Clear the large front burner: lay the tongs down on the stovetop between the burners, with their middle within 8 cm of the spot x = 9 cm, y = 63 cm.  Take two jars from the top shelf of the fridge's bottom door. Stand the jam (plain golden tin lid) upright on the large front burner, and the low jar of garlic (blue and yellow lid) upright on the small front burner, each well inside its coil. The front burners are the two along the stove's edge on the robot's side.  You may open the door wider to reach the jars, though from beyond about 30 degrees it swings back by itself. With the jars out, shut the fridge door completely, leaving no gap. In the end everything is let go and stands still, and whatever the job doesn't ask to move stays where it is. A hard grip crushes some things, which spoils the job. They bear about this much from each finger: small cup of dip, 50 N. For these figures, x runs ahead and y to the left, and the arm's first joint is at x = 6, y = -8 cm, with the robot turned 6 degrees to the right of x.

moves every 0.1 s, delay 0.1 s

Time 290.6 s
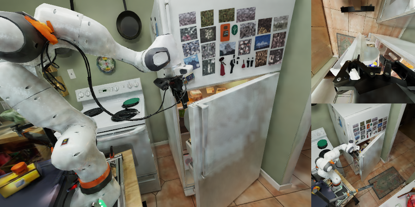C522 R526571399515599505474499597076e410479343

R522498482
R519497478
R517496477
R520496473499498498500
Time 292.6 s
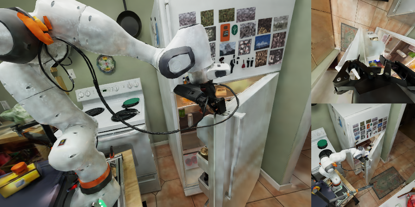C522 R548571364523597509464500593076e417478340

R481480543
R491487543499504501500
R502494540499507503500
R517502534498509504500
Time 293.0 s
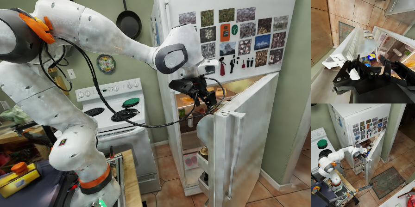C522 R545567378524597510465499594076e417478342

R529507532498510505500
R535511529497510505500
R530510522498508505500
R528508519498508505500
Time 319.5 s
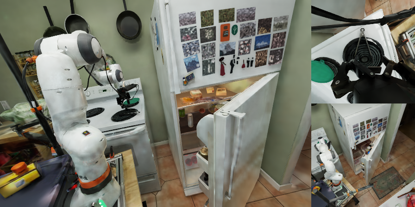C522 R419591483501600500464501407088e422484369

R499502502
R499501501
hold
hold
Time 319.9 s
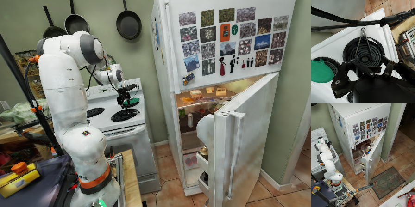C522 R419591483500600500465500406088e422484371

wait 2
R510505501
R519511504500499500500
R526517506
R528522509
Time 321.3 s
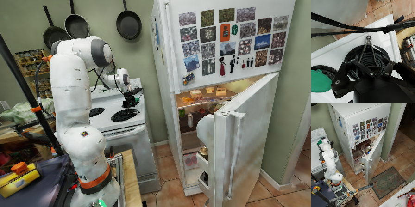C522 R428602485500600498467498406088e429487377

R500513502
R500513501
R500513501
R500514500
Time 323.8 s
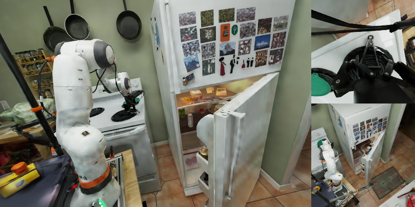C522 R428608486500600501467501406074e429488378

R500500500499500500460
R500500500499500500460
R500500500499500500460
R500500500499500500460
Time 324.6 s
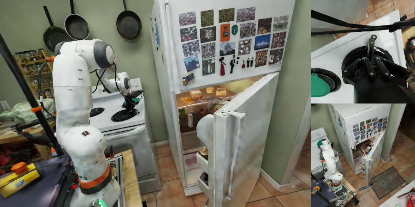C522 R428608485500600500467500406020e429488378

R500499502500500500481
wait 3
R500489501
R500478501
R494469501500501501490
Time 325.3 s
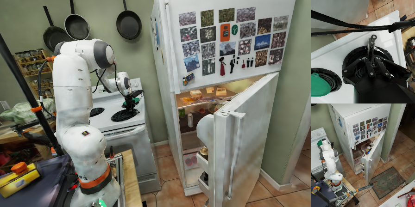C522 R428606486501600500467500406020e429488378

R486464501500502501490
R470471501500504501490
R457480502501506501490
R449490503501507502490
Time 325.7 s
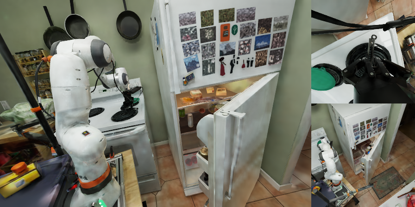C522 R423598488502600500464501407020e427487377

R447496503500507502490
R449498504500508502490
R451499506500508502490
R451501509500508501490
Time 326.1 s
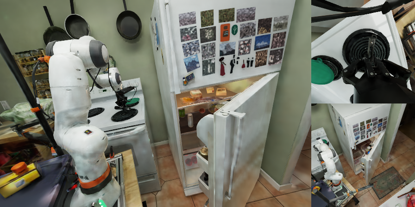C522 R408596488501600500457501410020e423487378

R452502510499508501490
R451503511499508501490
R451503512499508502490
R451503512500508502490
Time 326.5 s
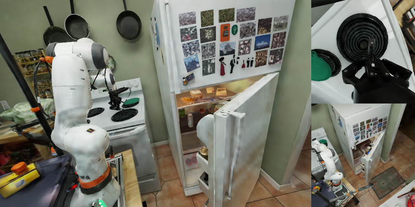C522 R393596490501600500450501414020e421489381

R451503512500507502490
R451503512500507501490
R450503511499507501490
R449502512499508501490
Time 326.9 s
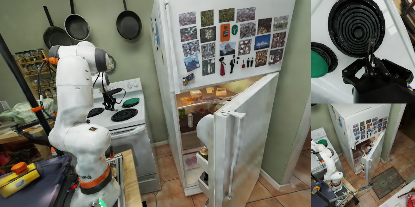C522 R379596493501600501443501418020e419492386

R449504512499508502490
R450505513499508502490
R451506513499508502490
R466506511499505501490
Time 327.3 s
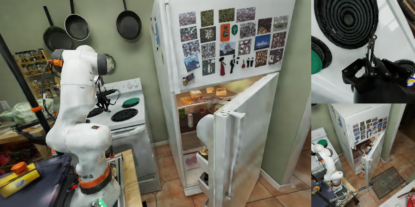C522 R364597495501600500437501423020e416496392

R474512510500504501490
R481518509500503501490
R487517507
R490520506
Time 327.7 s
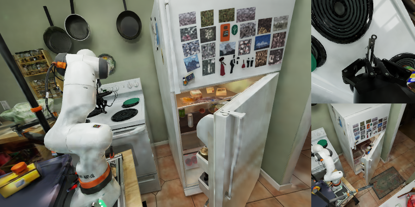C522 R357600496501600500434500425020e413499396

R492519506
R494519506
R494516506501501502490
R495514505
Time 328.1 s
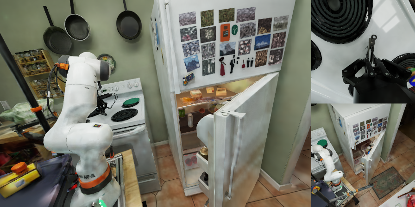C522 R356605496501600498433500425020e413502398

R495512505
R496511505
R496512505
R496512505
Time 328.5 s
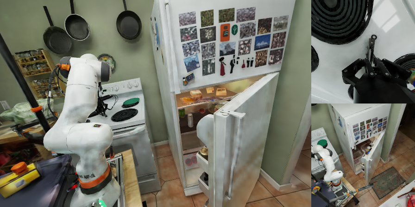C522 R356608497501600498433499426020e413503400

R496511504
R496508504
R496505503
R496503503
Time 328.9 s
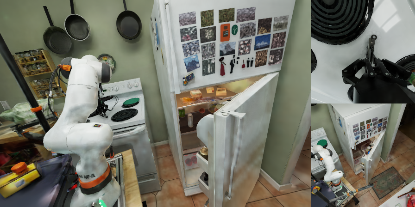C522 R356610497501600498433499426020e413504400

R496502503
R496502503
R497502502
R499502501
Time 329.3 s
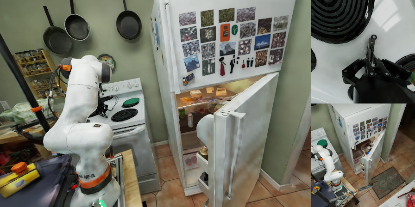C522 R355610498500600499433500426020e413504401

hold
hold
hold
R501500498
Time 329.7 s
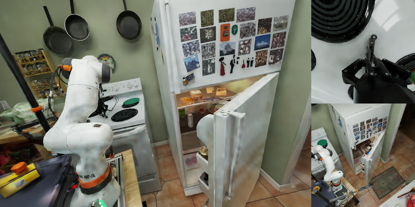C522 R355611498500600500433499426020e413504401

R501500498
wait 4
R501498499500500499540
R501498499500500499540
R501498499500500500540
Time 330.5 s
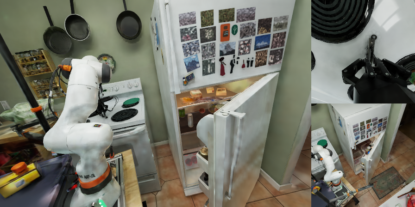C522 R355611498500600500433500426030e413504401

R501498499500500500540
R501498499500500500539
R501499499500500500529
R501500499500500500520
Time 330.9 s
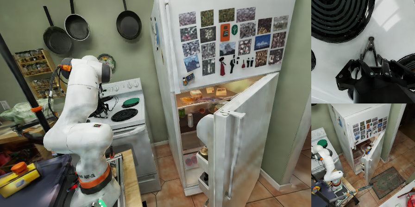C522 R355611498500600500433500426069e413504401

R500501498500500500510
R500488499
R500475499
R503462498500501500500
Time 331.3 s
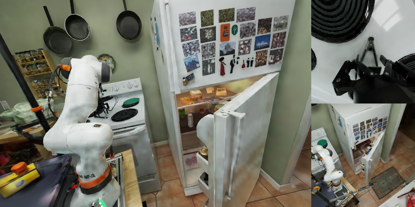C522 R355609498500600501433501426080e413503399

R506453494499502500500
R516457486498506501500
R525464480498508501500
R534477474498511501500
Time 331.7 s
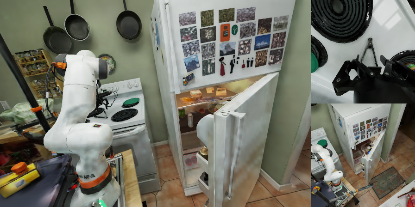C522 R360596497501600502429502430080e414496392

R540486469498513501500
R540490466498514501500
R539491467500514502500
R538490468501514502500
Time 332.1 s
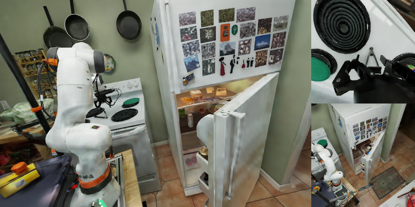C522 R372593490501600500421501438080e416490384

R537490468501514501500
R537489468501515501500
R536489469502515501500
R537488471502514501500
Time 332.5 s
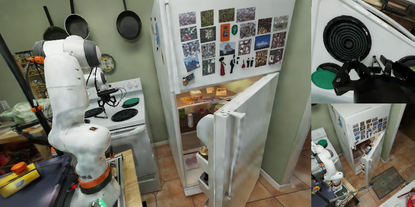C522 R384591482501600500413501450080e416485373

R537488471502514501500
R537488472502514501500
R537488473502514501500
R536488474502513501500
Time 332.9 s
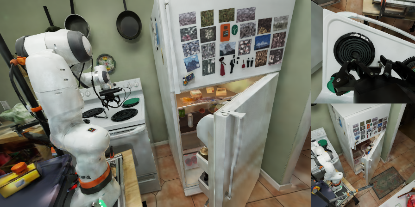C522 R397588474501600501407501464080e413481361

R536488474502513501500
R535488475503513501500
R535488475503513501500
R535488475503512501500
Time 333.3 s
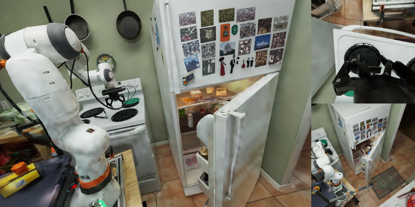C522 R410586466502600502402502479080e411479351

R534488476502512501500
R534488476502512501500
R534488476502512501500
R534488476502512502500
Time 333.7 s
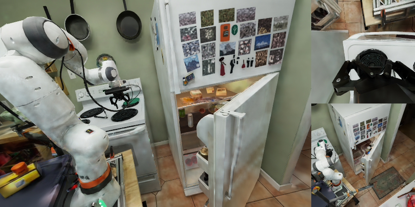C522 R423583458503600503400503493080e408479343

R534488476501512502500
R534488475501512502500
R533487475500512501500
R533487476500512501500
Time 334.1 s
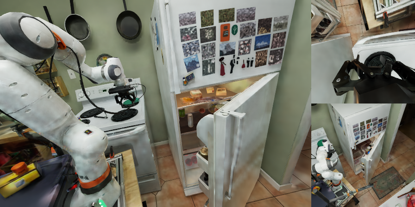C522 R436581451503600505400503507080e405479337

R532487476500513502500
R533487476500513502500
R533487477500513502500
R533487477500513502500
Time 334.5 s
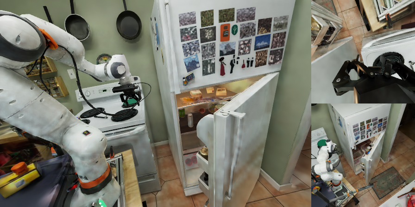C522 R448578443503600505402502520080e402480332

R533487478500513501500
R534488477500513501500
R535488477500513501500
R536488477500512501500
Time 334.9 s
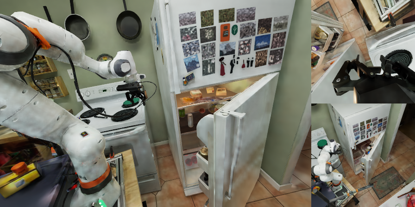C522 R460575436503600506406501534080e400481329

R537488476500511500500
R537488475499510500500
R537488474499510500500
R537489473499509500491
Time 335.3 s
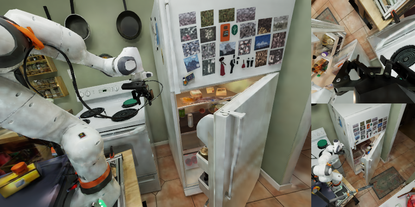C522 R472573428503600508411500546080e399481328

R537489472499508499491
R537489472499507499494
R536490471499505499500
R536490470500503499500
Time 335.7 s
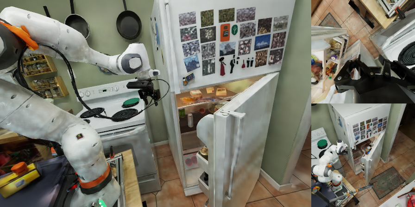C522 R485571418505599509417500556070e398481328

R536490470500502499500
R536491469500501499500
R536491468500501499500
R537491469500500498500
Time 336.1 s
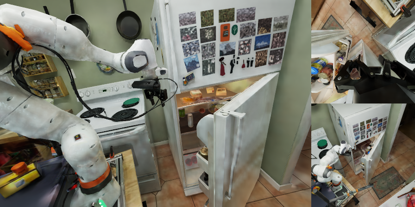C522 R494569409506599510420499560070e398482327

R537491469501499498500
R538490469501498497500
R539490469501498497500
R540490468501497497500
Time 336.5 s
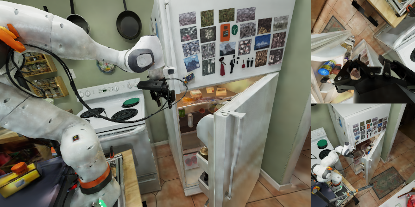C522 R504569396508599512421498562070e398482326

R541490468501497497500
R542489469501497497500
R545490470501497497500
R547490471500497497500
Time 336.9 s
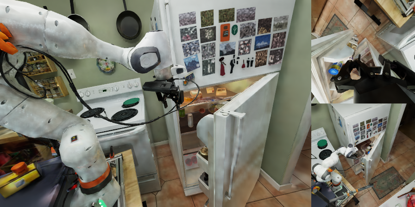C522 R512567387509598516421498562070e399482326

R552492476500497497500
R557494482499498497500
R561496493499498497500
R563498503499498498500
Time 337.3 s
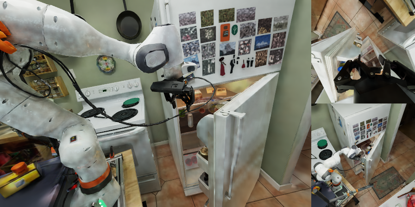C522 R523566379513597518422499562070e404481327

R563500516
R562501526500497499500
R561501533
R561502536500497499500
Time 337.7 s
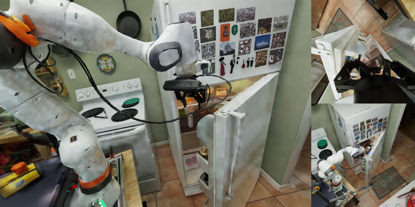C522 R536566382515597519422500563070e414479333

R560503537
R560503537500498499500
R559505537
R559507537
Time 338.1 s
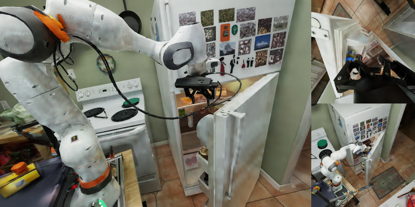C522 R549567390516597520423500563070e426479342

R559509537500497500500
R559511538500497500500
R557513537500496500500
R552514535499496500500
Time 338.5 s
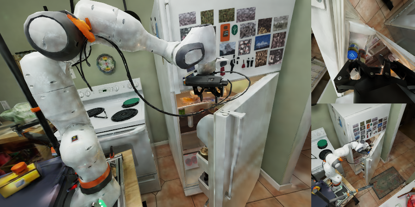C522 R564569398517596521423500564070e439482350

R544513531499496500500
R537512529499496501500
R531510527499496501500
R527509525499496501500
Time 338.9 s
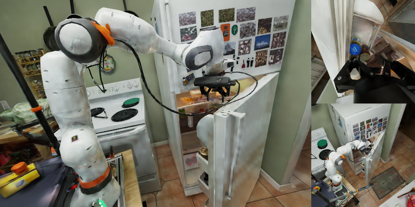C522 R572572402518596520423501564070e446485355

R522508523500496502500
R519508522500496502500
R517508520500496502500
R514507518500496502500
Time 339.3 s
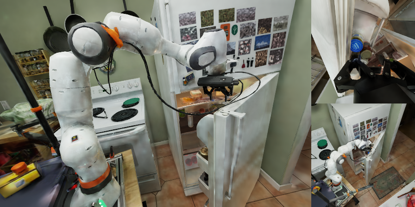C522 R576573405518596520423501564070e450488358

R513507517500496502500
R513507517500496502500
R513508517500496502500
R511507516500496502500
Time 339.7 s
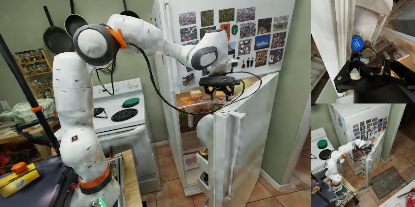C522 R578573406519596520423502564070e452489360

R509507515500496503500
R507507515500496503500
R506506514500496503500
R505506514500496502500
